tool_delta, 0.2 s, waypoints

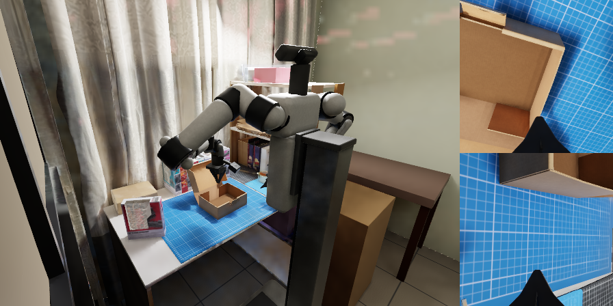R 176 588 1072, -76 62 19, -46 -72 52, 0. L -55 483 940, 0 100 1, -50 1 -86, 0. Camera 679, 0 34 94, 100 0 0

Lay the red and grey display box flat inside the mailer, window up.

R503492498502500501500 L502499495500501499500
